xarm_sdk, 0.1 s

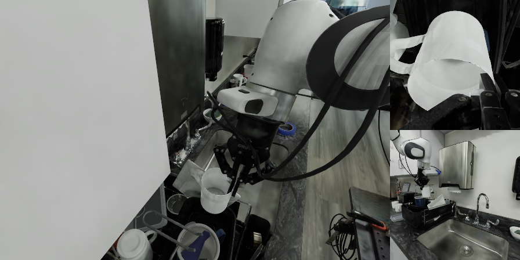R 560 210 323, 10 37 -93, -98 -12 -15, 5. Camera 500 473 667, 40 -70 -59, -87 -49 -2
arm.set_servo_cartesian([560.5, 210.3, 323.4, -170.8, 20.3, -79.8])
arm.set_gripper_position(48)

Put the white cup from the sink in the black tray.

arm.set_servo_cartesian([563.7, 220.0, 284.3, -171.0, 20.5, -80.2])
arm.set_gripper_position(0)
